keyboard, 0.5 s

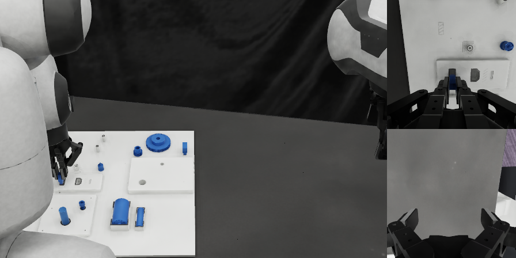R 314 593 647, 2 100 2, -11 2 -99, 85. L -306 854 814, 1 100 -3, 100 -1 1, 9. Camera 908, 0 67 75, 100 0 0

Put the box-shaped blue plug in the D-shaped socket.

L> x9
